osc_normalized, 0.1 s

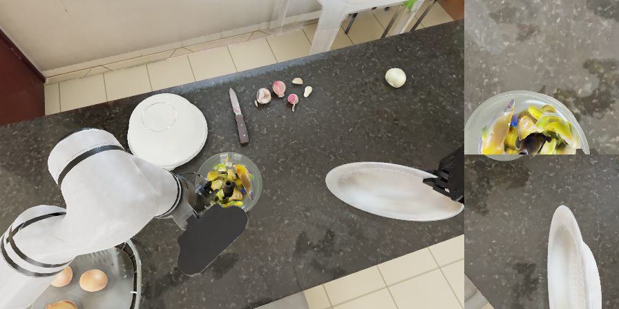R 247 -284 241, 25 7 -97, 74 -65 14, 8. L 346 69 110, 13 -21 -97, -39 89 -25, 7. Camera 199 57 645, 40 -12 -91, -29 -96 0

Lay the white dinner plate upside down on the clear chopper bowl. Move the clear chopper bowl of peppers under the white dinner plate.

[0.000, 0.000, 0.000, -0.030, -0.008, 0.112, 1.00, -0.006, -0.026, -0.027, 0.004, 0.000, -0.028, 1.00]
